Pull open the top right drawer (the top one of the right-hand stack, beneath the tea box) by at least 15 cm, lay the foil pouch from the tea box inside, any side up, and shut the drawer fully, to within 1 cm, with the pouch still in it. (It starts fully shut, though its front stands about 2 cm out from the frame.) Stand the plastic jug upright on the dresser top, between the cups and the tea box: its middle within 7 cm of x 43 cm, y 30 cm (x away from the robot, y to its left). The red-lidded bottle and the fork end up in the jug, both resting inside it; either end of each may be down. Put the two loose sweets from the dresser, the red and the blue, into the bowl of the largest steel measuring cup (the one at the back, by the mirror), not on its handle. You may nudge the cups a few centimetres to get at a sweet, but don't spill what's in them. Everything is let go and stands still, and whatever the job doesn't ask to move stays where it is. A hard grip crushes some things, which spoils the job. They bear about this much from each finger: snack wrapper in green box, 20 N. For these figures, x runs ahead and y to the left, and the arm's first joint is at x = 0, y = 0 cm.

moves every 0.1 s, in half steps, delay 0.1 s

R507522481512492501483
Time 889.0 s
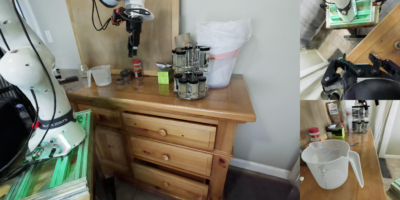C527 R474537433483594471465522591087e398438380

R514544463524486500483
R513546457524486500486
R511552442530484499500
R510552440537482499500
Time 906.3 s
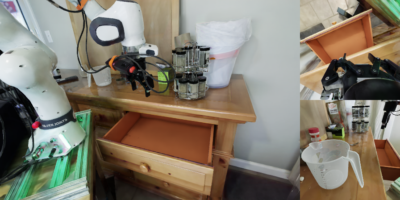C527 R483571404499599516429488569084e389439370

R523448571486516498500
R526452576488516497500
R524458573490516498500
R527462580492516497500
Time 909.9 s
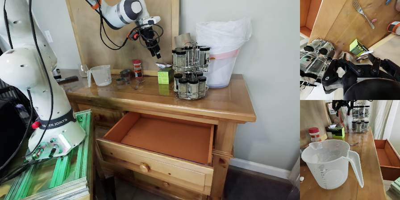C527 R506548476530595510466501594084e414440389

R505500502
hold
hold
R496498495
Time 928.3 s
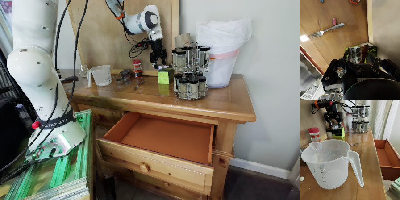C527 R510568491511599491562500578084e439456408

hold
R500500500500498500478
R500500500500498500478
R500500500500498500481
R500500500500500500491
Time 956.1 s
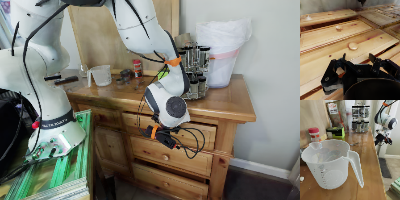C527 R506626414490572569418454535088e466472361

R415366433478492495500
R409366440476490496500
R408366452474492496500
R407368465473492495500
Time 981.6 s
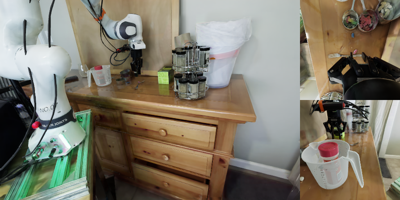C527 R471576491494600502534501594041e415447410

R497532499
R498540501
R499540503
R500538504
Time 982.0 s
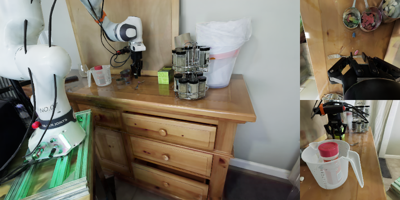C527 R471580490494600500534502594041e415448412

R498536505
R498532505507500501500
R498528505507498501500
R499524503507498501500
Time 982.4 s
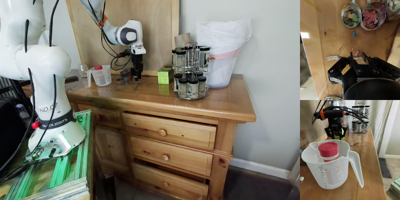C527 R471584491494600499535503594041e416450414

R499522503507498501500
R499524503507498501500
R499520503507498501500
R498514501507496501500
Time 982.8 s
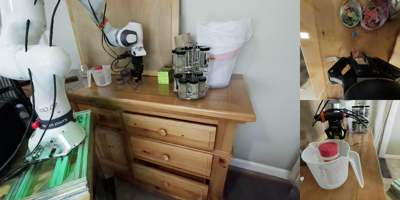C527 R471586491494600499535503594041e416451416

R498510501507496501500
R499506503507496501500
R497506503507498501500
R497506503507498501500
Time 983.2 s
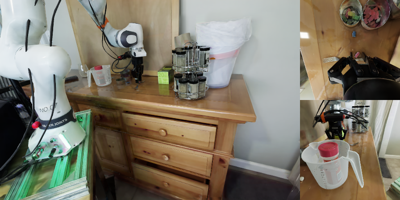C527 R471587491494600500535502594041e416451416

R497506499
R497506497
R498502496
hold
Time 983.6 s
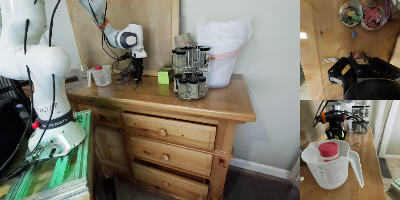C527 R471588491494600502534500594041e416451416

hold
hold
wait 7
R498498501500500500460
R498498501498500501460
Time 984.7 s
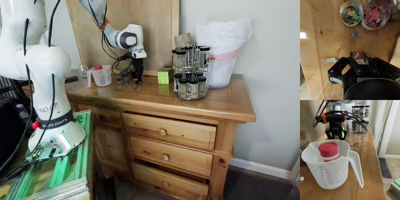C527 R471588491494600503534500594039e416451416

R499500498498500501462
R499500498498500501473
R499500498498500501483
R499500498498500501492
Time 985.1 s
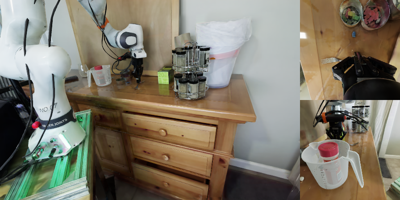C527 R471588491494600503534500594009e416451416

R499500498498500501492
R499500498498500501492
hold
hold
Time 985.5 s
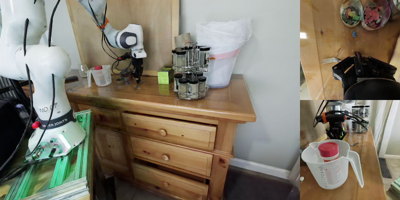C527 R471588491493600502534500594009e416451416

hold
hold
R501468502
R501440502
R499418507501500497492
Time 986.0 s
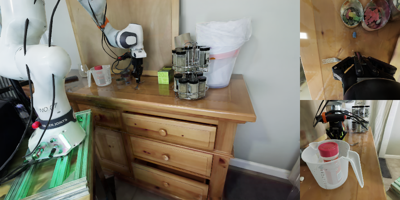C527 R470587491493600502534501594009e416451415

R493406510502498495492
R474424529505494491492
R455446547508488490492
R456472544507490490492
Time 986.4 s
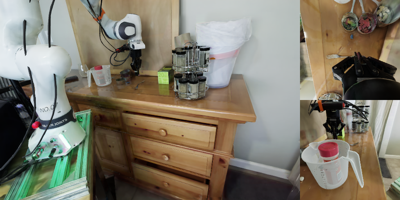C527 R469574494494600504531498595009e414447410

R451488551508488488492
R450496560510486484492
R455498560510486484492
R448498565512484483492
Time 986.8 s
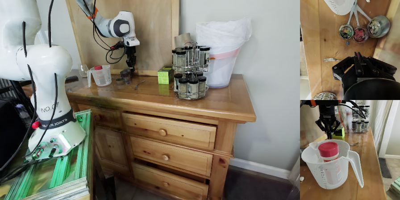C527 R462571501497600507525494597009e412446408

R447496568512484483492
R454498563513486485492
R452498568513484485492
R452498572515484484492
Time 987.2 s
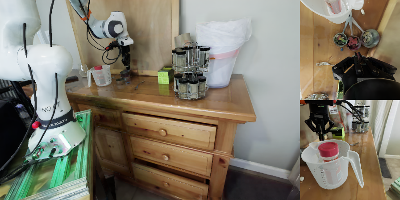C527 R453569512503599514514486598009e409446409

R456502568513486485492
R458512572513486485492
R462524572511486486492
R478526558508492488492
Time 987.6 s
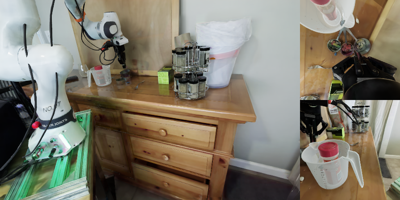C527 R445567520506598520505479598009e406447411

R493542547505496491492
R505550540503498492492
R509554535504500494492
R510554531505500496492
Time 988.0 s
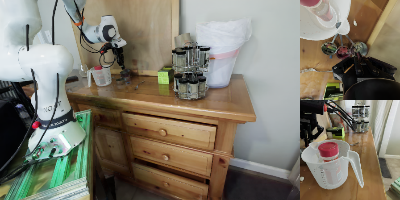C527 R442571524509597522501478598009e405449415

R507548530
R506542528
R505536526
R505532526
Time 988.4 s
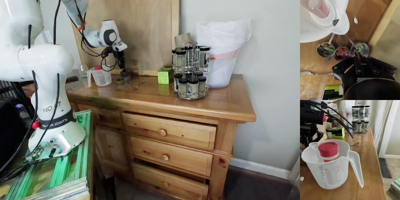C527 R443576526510597522500478598009e405451419

R504530524
R504532524
R505528522
R505522522
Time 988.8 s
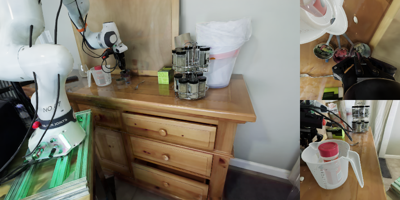C527 R443579527510597522501478598009e405452421

R505518520
R504514518
R502512519
R501512517
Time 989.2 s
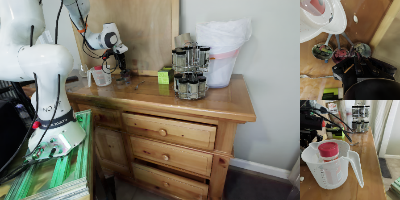C527 R443580527510597522501478597009e405453422

R502512514
R502510510
R502506505
hold
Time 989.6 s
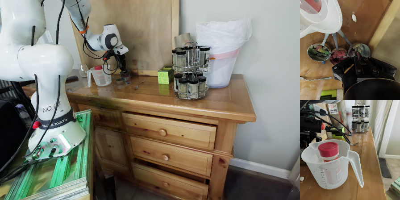C527 R444582529510597524500476597009e405454423

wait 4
R498498496
R498498496
R498498496
R498498496
R498498496
R498498496
R498498496
R498498496
R498498496
R498498496
R498498496
R498498496
R498498496500500500514
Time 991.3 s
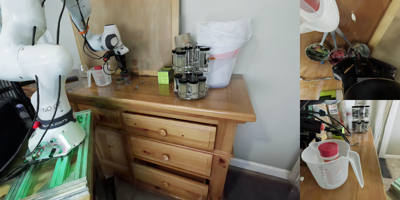C527 R444582530510597524500476597009e406454424

R498500496500500500514
R498500496498500501514
R498500496
hold
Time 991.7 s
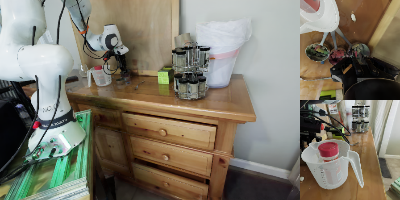C527 R444582530510596524500476597023e406454423

hold
hold
hold
hold
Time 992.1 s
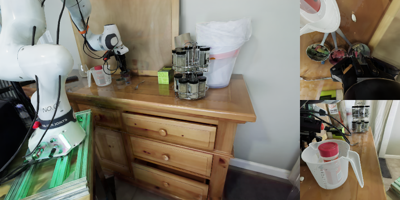C527 R444582529510597524500476597023e406454423

hold
hold
R498468495
R494436487
R501422464496506502511
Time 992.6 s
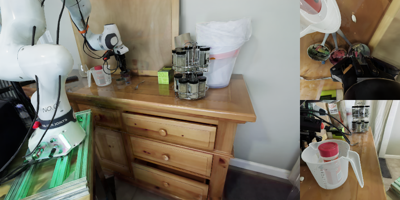C527 R443580529509597523500476597023e406453422

R508420441494514505511
R519444417489524509509
R526470403485530511500
R529488408485530511500
